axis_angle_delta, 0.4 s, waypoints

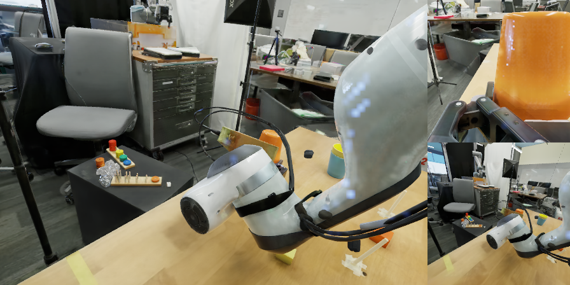R 719 -97 108, 23 -97 -10, -97 -23 -3, 77. Camera 421 425 435, 63 -63 -46, -67 -74 10

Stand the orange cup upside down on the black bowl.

position: 0.4 0.2 -2.0; rotation: 0.01 0.77 -0.64 1.7; gripper: 3.8
